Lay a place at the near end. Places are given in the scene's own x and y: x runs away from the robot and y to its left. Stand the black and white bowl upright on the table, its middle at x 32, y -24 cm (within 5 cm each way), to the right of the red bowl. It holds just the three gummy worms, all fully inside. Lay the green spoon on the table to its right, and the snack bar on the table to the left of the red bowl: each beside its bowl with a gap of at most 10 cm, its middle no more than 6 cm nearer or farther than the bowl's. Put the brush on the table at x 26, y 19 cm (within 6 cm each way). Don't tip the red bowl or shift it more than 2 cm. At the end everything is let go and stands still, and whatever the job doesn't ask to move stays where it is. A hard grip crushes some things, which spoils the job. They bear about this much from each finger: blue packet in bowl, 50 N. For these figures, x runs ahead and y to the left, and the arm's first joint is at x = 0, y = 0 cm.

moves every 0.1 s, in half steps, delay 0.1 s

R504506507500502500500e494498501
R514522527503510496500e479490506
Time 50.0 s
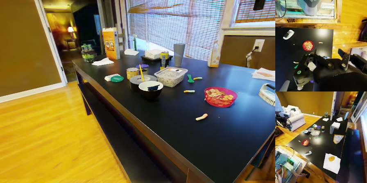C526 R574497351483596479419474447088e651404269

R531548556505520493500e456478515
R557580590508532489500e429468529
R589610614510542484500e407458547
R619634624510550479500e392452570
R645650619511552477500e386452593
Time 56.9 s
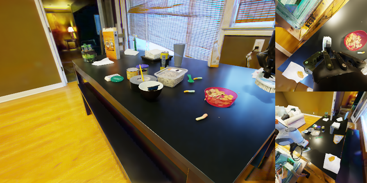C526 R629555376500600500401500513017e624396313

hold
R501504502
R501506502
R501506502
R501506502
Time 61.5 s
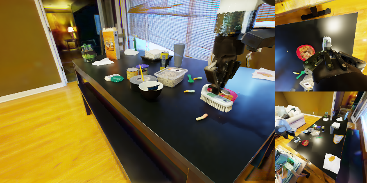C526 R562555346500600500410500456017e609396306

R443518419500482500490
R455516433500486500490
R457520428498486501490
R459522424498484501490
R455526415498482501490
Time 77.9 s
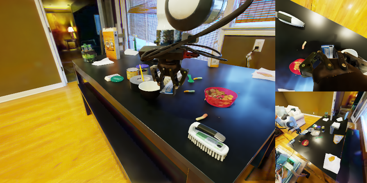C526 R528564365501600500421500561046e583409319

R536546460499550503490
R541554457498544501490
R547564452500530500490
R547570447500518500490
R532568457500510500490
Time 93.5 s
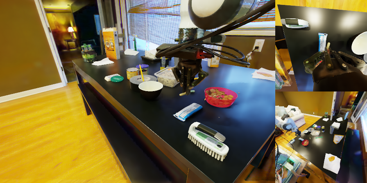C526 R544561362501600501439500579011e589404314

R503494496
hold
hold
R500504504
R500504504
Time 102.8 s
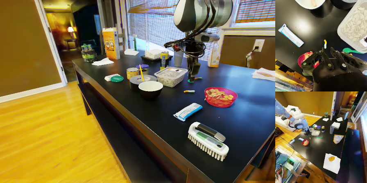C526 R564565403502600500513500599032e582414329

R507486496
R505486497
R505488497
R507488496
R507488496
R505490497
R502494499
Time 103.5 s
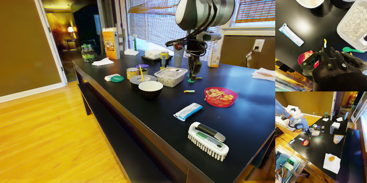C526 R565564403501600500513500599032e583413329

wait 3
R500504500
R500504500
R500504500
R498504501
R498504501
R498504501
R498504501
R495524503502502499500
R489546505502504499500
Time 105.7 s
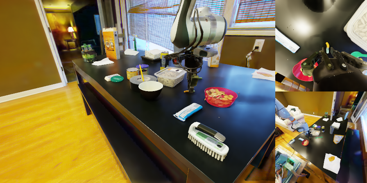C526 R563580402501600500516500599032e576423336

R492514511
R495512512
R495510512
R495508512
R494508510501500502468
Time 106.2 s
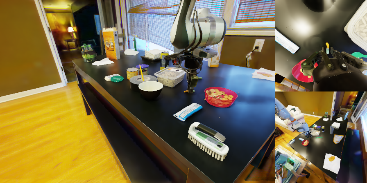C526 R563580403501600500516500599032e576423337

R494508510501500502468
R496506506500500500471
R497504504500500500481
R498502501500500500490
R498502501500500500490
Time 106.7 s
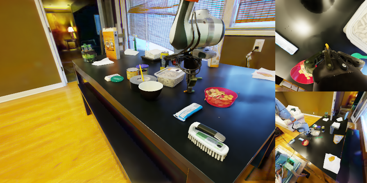C526 R562581404500600500516500599010e576423337

R498502501500500500490
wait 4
R498486501
R498468501
R491438500
R485410496
R474392484
R467384470
R469394460495504498490
R477410455495504498490
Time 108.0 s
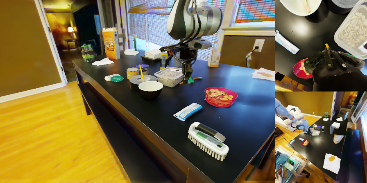C526 R555568408499600503514497599010e577419332

R497438454492504497490
R511460456492504497490
R523474461492504497490
R525480465494506496490
R523480466494504496490
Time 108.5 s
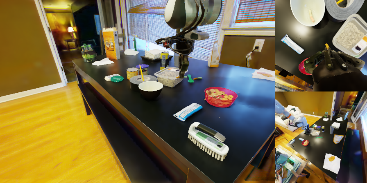C526 R553563407499600503514497599010e579414327

R519480466494504496490
R513480469495504498490
R506482477
R502486486
R500492496
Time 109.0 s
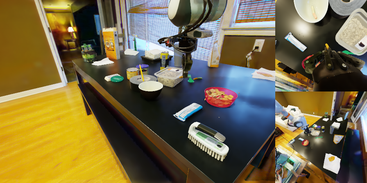C526 R555560402501600500516500599010e581412326

hold
R499504507
R499506507
R499506507
R499506507
R499506507
R499506507
R499506507
R499506507
R497504508
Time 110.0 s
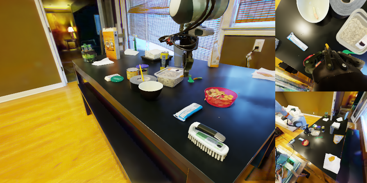C526 R555560402500600500516500599010e582411325

R496504506
R498502505
hold
hold
hold
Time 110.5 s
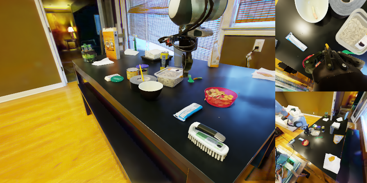C526 R555560402501600500516500599010e581412325

hold
R487500496501492502490
R473500496501486502490
R450500489501470502490
R431500488500458500490
R420502484500450500490
R416504484499446498490
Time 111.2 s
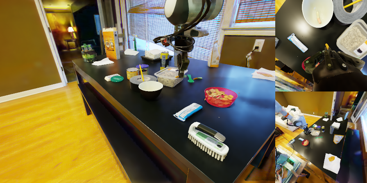C526 R547560401500600501502499600010e580413325

R415506482499444498490
R415508482499442498490
R413508483499442498490
R413508483498442496490
R413508483498442496490
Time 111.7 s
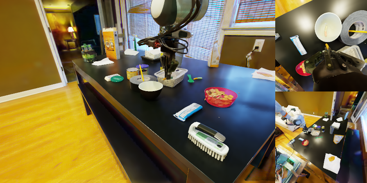C526 R530560398499600501469499595010e576416324

R414508485498442496490
R419514487498442496490
R426520486499444498490
R448548490499460498490
R469574496498474496490
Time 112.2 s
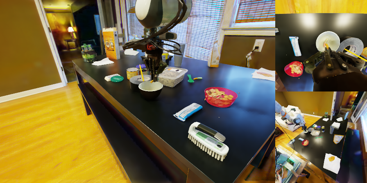C526 R515561395499600501442499581010e571420325

R487578502498486496490
R495574507499490498490
R494554510501492502490
R490536507502494504490
R488518504500496504490
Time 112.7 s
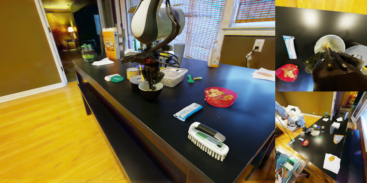C526 R515573395503600500438502578010e566427328

R487508500501496506490
R488504499501496506514
R490504498501496506511
R490504498500496504511
R492504497500496504500
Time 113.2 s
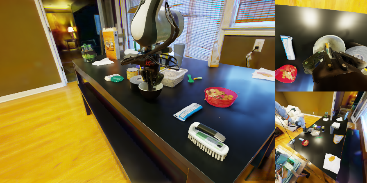C526 R514574395502600500438501578020e566428328

R495504498
R497504499
hold
hold
hold
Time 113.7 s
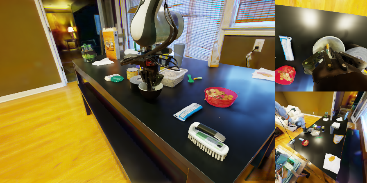C526 R513574395500600501436500577021e566428328

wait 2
R502474499
R502450499
R492424502496494497500
R487404505494488492500
R482416505487476482500
R479438506482466473500
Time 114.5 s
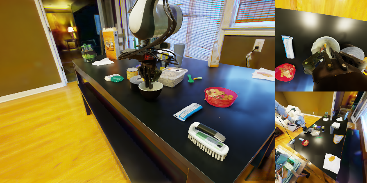C526 R510566396500600498433501574021e567426328

R472464512481460467505
R470486520483458466505
R479502524488468472500
R480512528491472473500
R484512526491472473500
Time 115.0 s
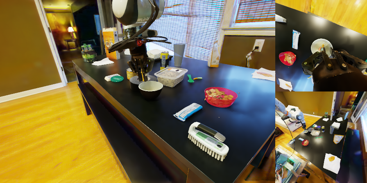C526 R504561396514598489420518557026e564431330

R483506524491474473500
R487502522494480479500
R488500522495482480500
R491498522495482480500
R492496520495482480500
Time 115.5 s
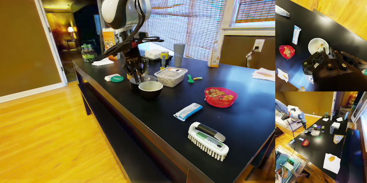C526 R501562398524596486415528545026e560440333

R494496519496486484500
R494496519498486483500
R497496517498486483500
R501496515499490485500
R503496514502494486500
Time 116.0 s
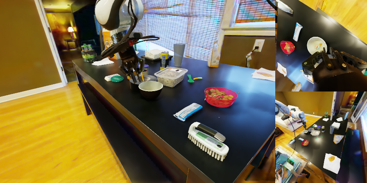C526 R498562399530594484413533537026e558446336

R506494512503496487500
R510492511504498489500
R511492508504498489500
R513490507504498489500
R509492504503500492500
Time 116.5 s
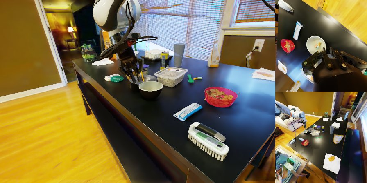C526 R498562400533593485413536535026e558449337

R504496503
hold
hold
hold
hold
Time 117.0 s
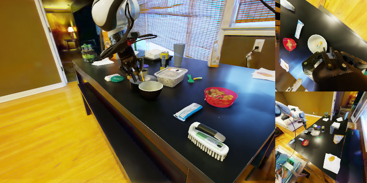C526 R499562401535593486414538535026e557450337

hold
hold
hold
R505512497
R511526495
R516542492
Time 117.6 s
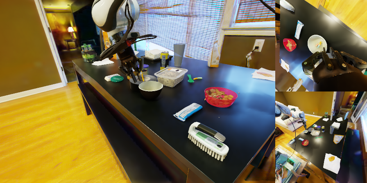C526 R499562400535593485415538536026e557451337

R520554490
R519554493
R515546495
R511534495
R507524496
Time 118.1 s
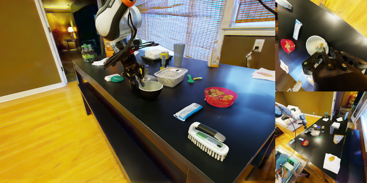C526 R502570399536592485415539536026e557453337

R504514498
R504508498
R502506499
R502506499
R502506499502498504474
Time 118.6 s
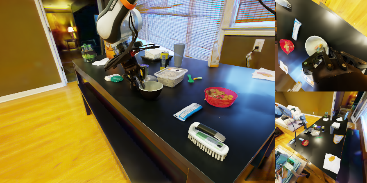C526 R502571399536592485415539536026e556453337

R502506499502498504474
R503504496502500504478
R503500496499500503488
R502496495499500503495
R502496495499498503495
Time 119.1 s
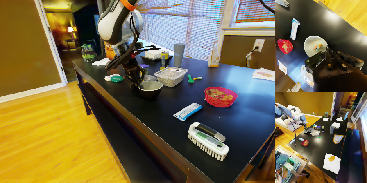C526 R502572399535593486415538536005e557452337

R502496495498498501495
R502496495
R500496496
R499496498
hold
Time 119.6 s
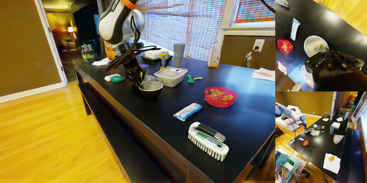C526 R503572399535593486414537536004e557451337

R501482497
R501466497
R508446489
R515428481
R522424478
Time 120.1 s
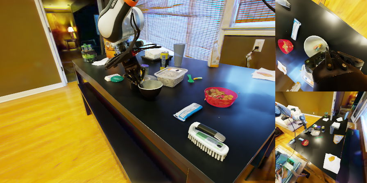C526 R502569398534593486414536535005e558448336

R528426475
R527446482
R524466490
R521482498
R518490504
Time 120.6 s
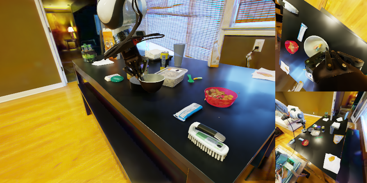C526 R504560394533593485414536535005e560440333

R513492507
R506492508
R501492506
R497494504
R496496502
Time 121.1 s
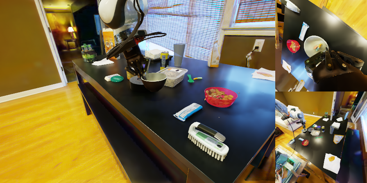C526 R506560394535593485414538535004e560439332

R496498502
R496500502
R497502504
R496502504
R496502504
R497502504
R497504504
R499504503
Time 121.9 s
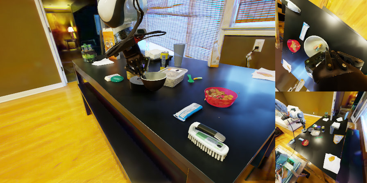C526 R506559394535593486414538535004e560439333

R499504503
R522504512500506500495
R542502521500510500496
R569502530500516500495
R588500532500520500495
R596498530499522503495
R570494514498518505495
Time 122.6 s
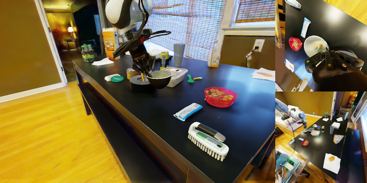C526 R517560402537591484418540541004e562438335

R567492509500518509496
R567492504500518509495
R577494506501520511495
R564496502501516511495
R568498502499518512496
